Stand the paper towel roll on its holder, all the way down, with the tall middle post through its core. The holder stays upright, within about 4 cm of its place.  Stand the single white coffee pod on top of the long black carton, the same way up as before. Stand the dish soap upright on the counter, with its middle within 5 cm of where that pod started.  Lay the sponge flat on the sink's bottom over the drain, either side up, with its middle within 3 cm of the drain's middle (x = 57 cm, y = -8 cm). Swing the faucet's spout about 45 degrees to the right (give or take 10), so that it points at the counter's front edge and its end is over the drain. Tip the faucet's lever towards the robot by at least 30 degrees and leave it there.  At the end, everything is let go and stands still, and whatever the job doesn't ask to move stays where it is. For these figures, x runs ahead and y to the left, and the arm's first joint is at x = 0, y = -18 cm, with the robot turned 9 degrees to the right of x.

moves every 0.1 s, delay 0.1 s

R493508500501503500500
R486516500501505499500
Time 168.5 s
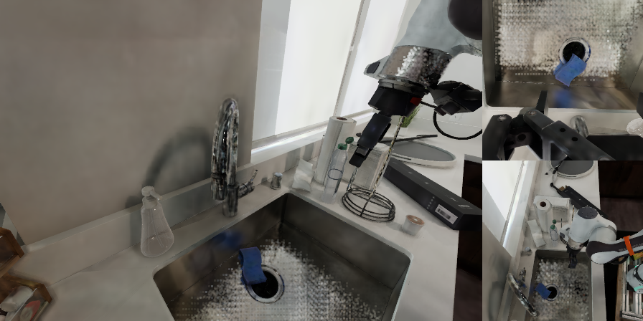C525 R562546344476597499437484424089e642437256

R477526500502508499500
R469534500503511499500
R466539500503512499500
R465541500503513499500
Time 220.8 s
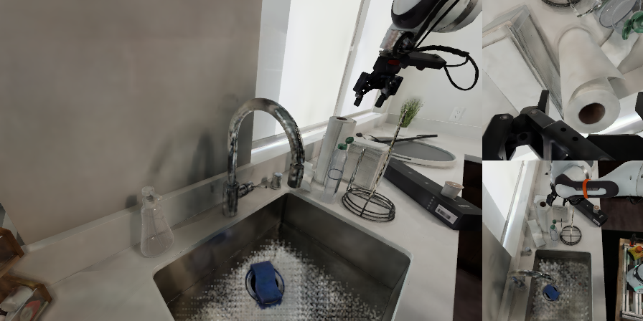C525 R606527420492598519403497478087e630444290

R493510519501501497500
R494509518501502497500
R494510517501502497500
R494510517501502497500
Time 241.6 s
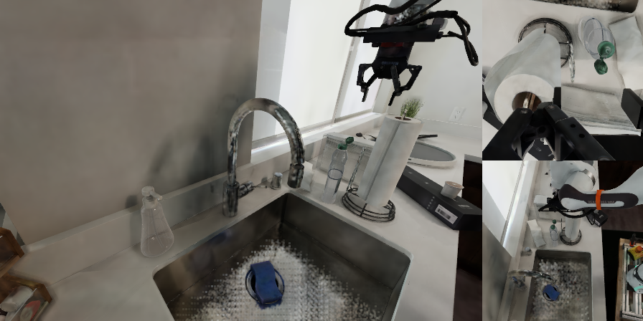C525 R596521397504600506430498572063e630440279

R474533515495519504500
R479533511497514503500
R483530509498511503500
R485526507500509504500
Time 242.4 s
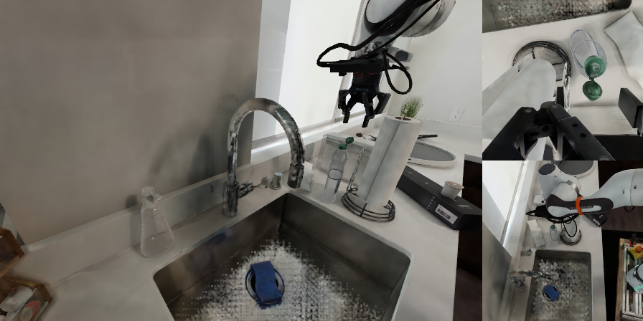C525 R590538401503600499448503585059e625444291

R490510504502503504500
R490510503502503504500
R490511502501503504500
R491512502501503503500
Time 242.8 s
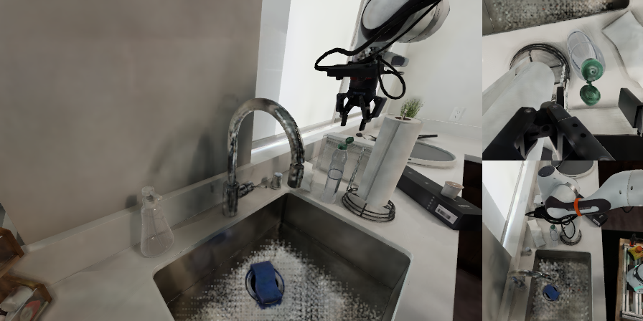C525 R589541402503600498450503586059e625445292

R491511502501503503500
R492508502502502503500
R492505502502501503500
R493503502502501504500
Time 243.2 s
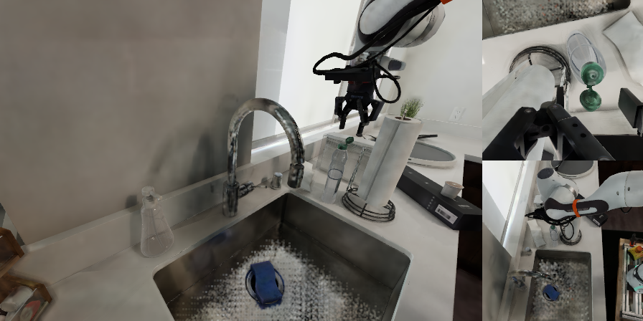C525 R589543402503600498451503587059e624445293

R493502501502501504500
R494502501502501503500
R496503500502501503500
R497503499
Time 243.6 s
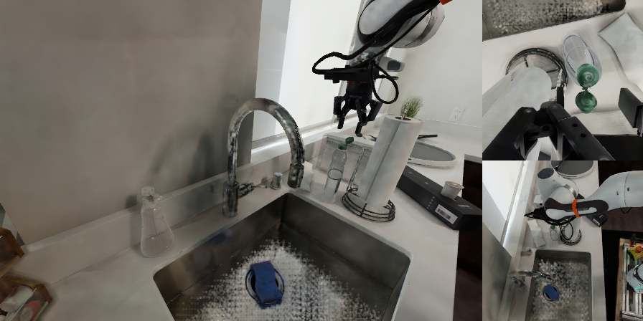C525 R587543403501600499451501587059e624446293

R499502498
R500500497
R501498497
R501497498
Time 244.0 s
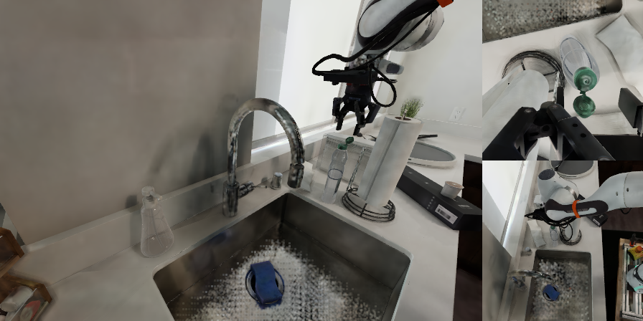C525 R587544403500600500452500587059e624445293

R501497498
R502497498
R502498499
hold
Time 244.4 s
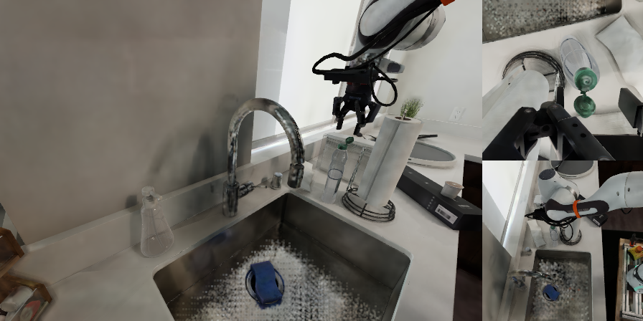C525 R587543402500600500452500588059e625445292

hold
hold
hold
hold
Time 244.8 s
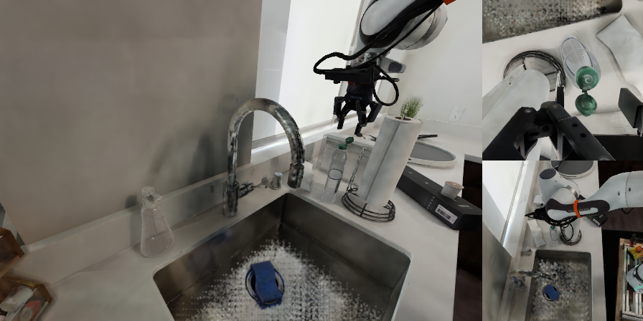C525 R587543402500600500452500588059e625445292

R499510501500500499494
R499519501500500499494
R499526502500500499493
R499530504
R499528506
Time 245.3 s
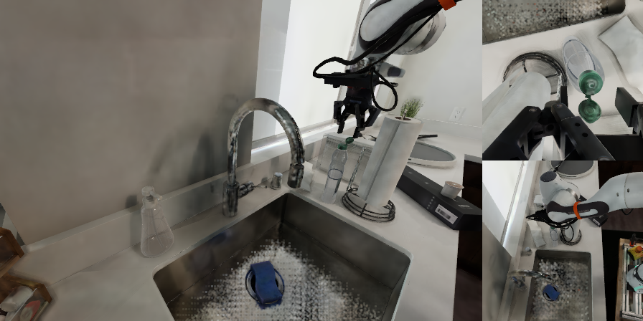C525 R587549401500600500452500588051e624446293

R499525507
R499519507
R499515506
R499513506
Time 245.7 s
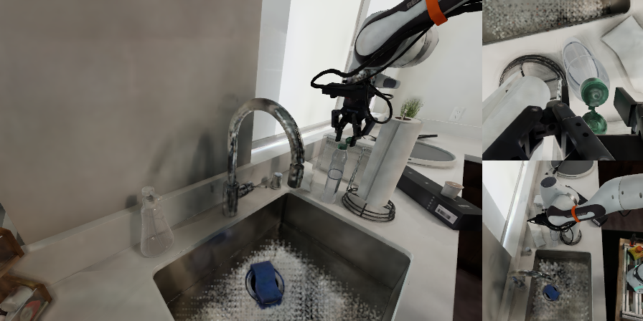C525 R587554402500600500452500588051e624446295

R499513506
R499513506
R500514506
R500512506
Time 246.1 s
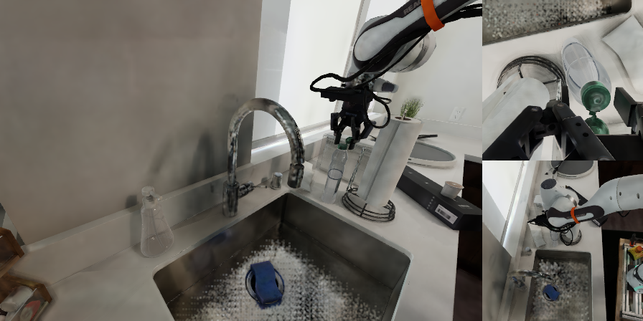C525 R587556402500600500452500588051e624447296

R500509506
R500506506
R500505506
R500504506
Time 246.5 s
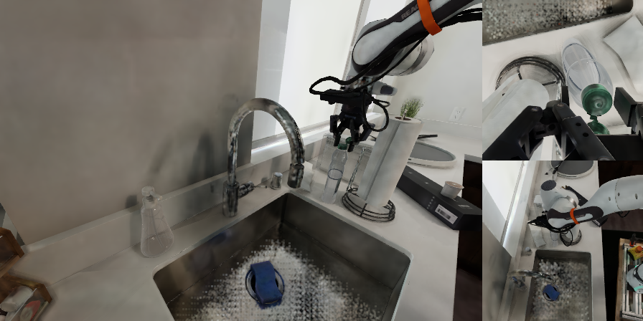C525 R587558402500600500452500588051e623447297

R500504505
R500503505
R500501504
R500499504
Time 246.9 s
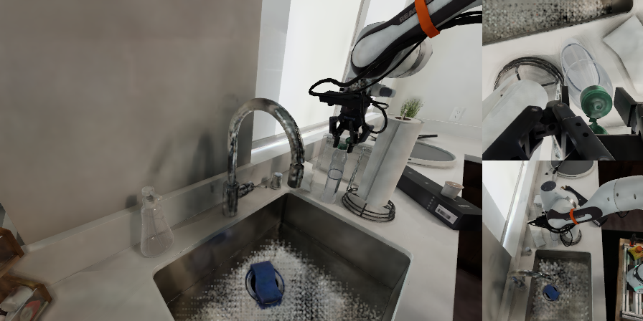C525 R587559403500600500452500588051e623448297

R500498503
R500498502
hold
hold
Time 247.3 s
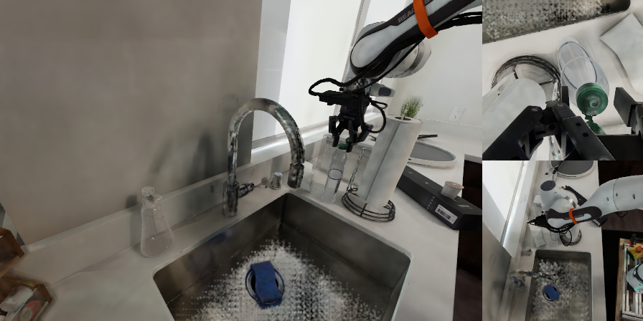C525 R587558404500600500452499588051e623448298

hold
R501500498
R502500498
R502500498
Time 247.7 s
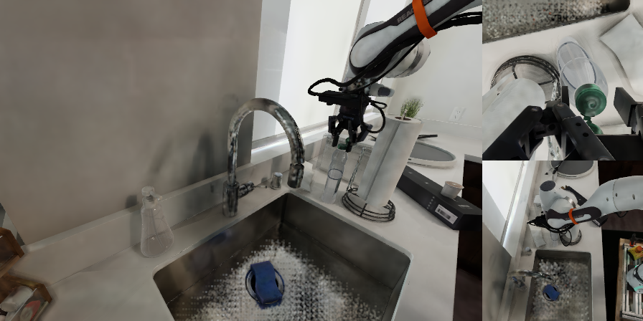C525 R586558404500600501452499588051e623448298

R502500498
R501500498
R501500498
R500500498
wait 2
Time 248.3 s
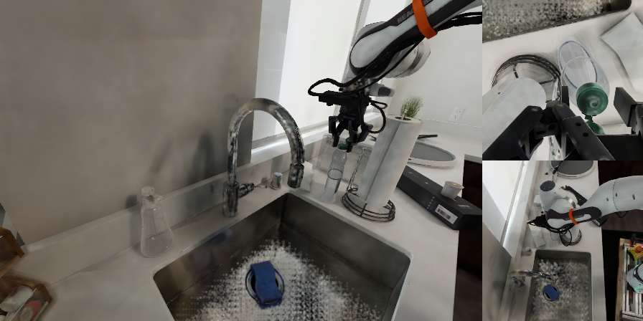C525 R587559403500600500452500588051e623448298

hold
hold
R500499500500500501460
R500499500500500501460
R500499500500500501460
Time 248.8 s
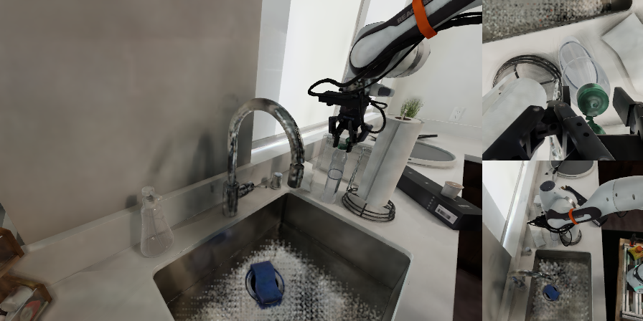C525 R587559403500600500452500588039e623448298

R500499500500500501462
R500500500500500501468
R500500500500500501469
R500500500500500501469
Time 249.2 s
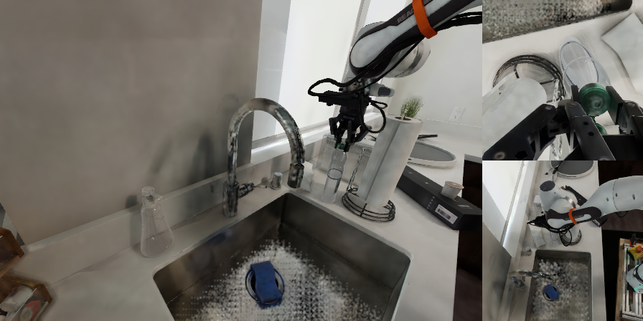C525 R587558403501600500452500588032e623448298

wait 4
R497491494
R494483489
R491472471500499501490
R488461454
R490463441500498500490
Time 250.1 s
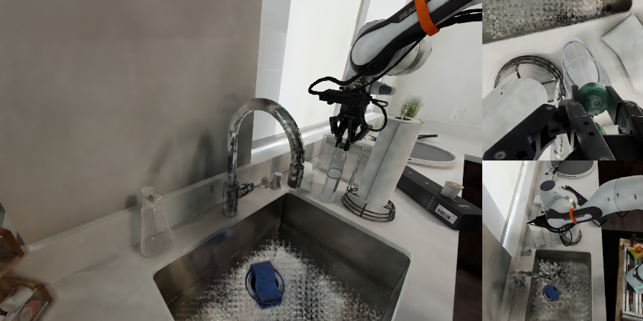C525 R585554399500600500451501587029e624446292

R494469435500498500472
R500478434500498500472
R503486447501499500472
R506490449501499500490
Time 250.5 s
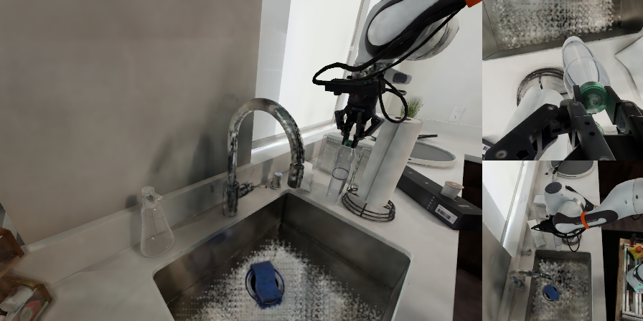C525 R584549385500600499448501586028e627441282

R507491450501498501490
R507491447502498501490
R504490456503498501490
R511489458503497501490
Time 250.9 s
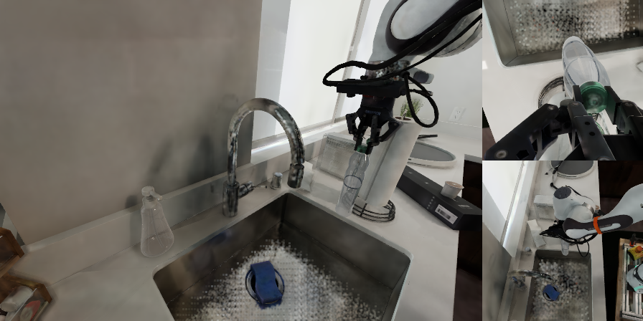C525 R586549372501600497447504585028e631438272

R518489461504497502490
R525490460504496502490
R521491469504496502490
R530491478504496502490
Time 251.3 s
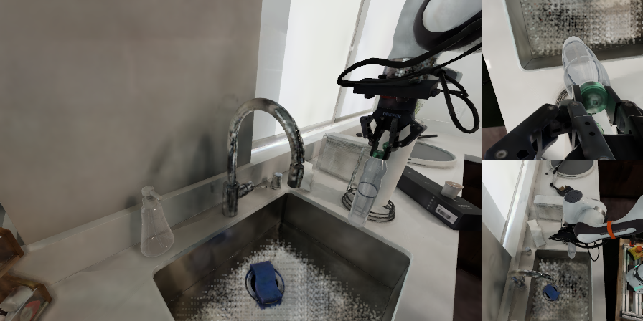C525 R592548360501600496445504584028e636437261

R537491486504496502490
R546492491504495502490
R539493495504496501490
R541493499504495500490
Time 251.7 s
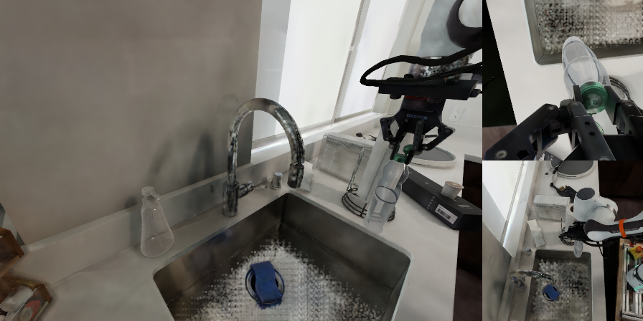C525 R602547357499600496444503583028e639437255

R542493504504495499490
R548494507504495499490
R541494507504495499490
R542494508504495499490
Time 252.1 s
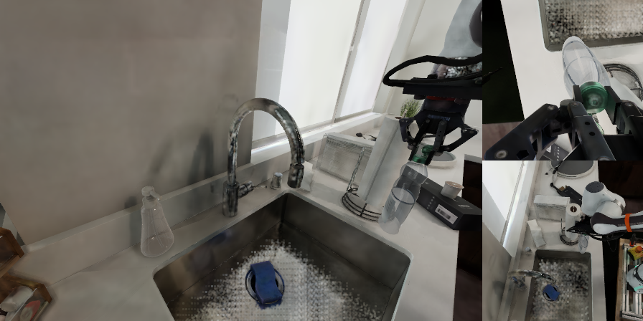C525 R613547357499600496442502581028e642437251

R543494508504495499490
R548494510504495499490
R540494509504496499490
R537500508504496498490
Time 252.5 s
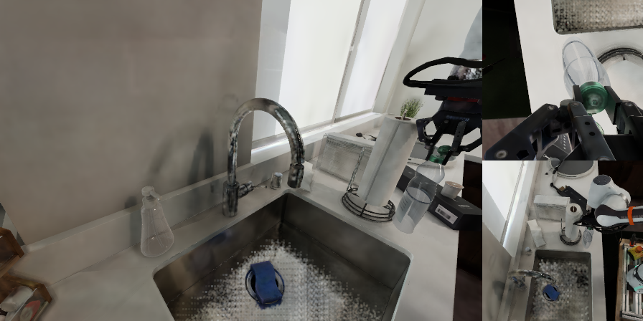C525 R626547359498600496440502580028e643438250

R532504508504496498490
R528507508504495498490
R522511508504496498490
R515514508504496498490
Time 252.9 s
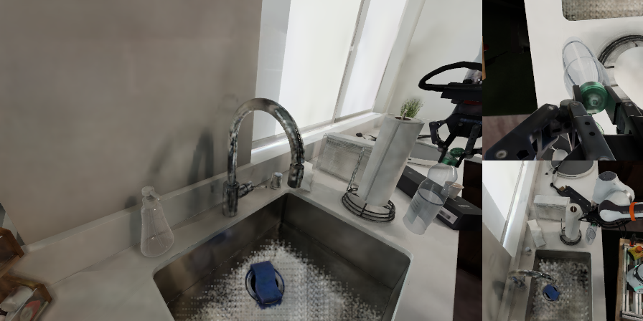C525 R633550359498600497439501579028e644438251

R510515508503497498490
R507513507503497498490
R506511507503497498490
R506509508503497498490
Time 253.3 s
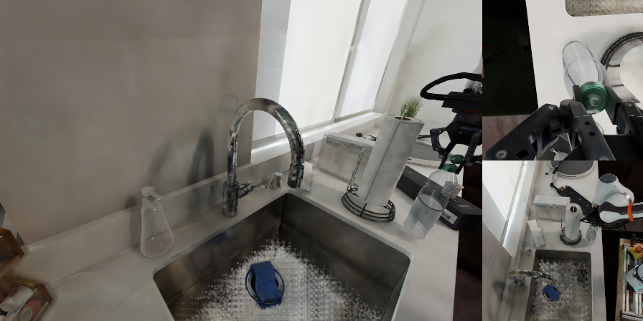C525 R634555359498600497439501579028e643437253

R506508508504497498490
R505508507504497498490
R505507507503497498490
R505504506503497498490
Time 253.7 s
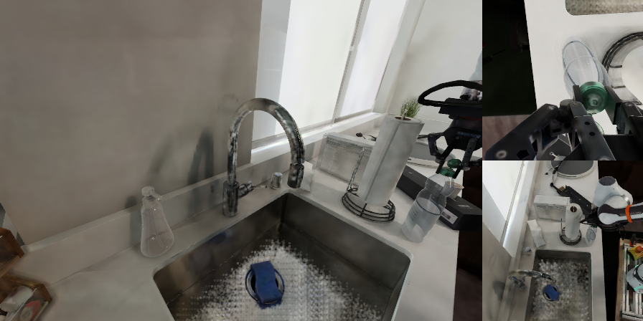C525 R634557359498600497439501579028e643437254

R505501507503498498490
R505501507503498498490
R505501507503498498490
R505501507503498498490
R505501507503498498490
R505501506503498498490
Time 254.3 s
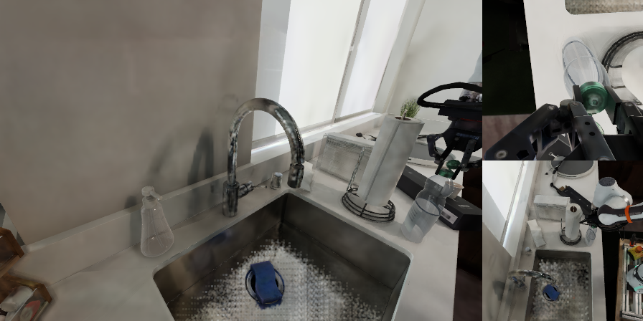C525 R635558360499600498438500579028e643437255

R504501503
R503501501
R502501500
hold
